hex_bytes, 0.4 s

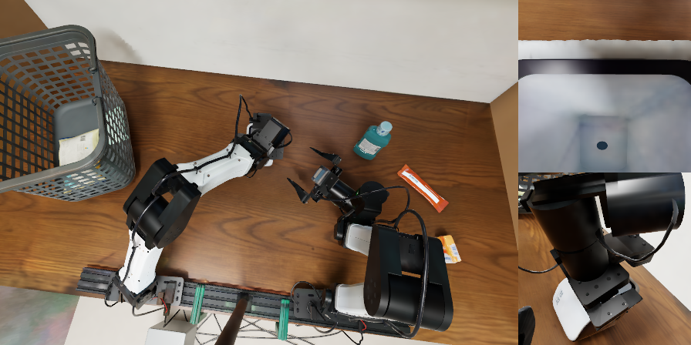R 117 634 262, -75 5 66, 58 -42 70, 96. L 8 750 390, 2 79 61, 100 2 -7, 95. Camera 800, 1 93 36, 100 -1 0

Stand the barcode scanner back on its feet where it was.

8008008008008008000017FE829715800800800000
